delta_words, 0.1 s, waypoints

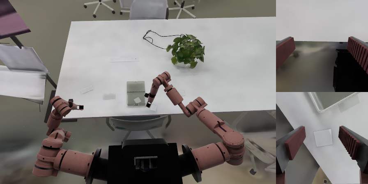R 103 1163 562, -5 100 5, 42 -3 91, 57. L -442 1096 477, -3 96 26, 100 2 7, 81. Camera 1236, 1 87 50, 100 -1 0

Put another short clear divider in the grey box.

R right 22 near 12 tipnear 2 ccw 7 tipright 3 open 1 L right 0
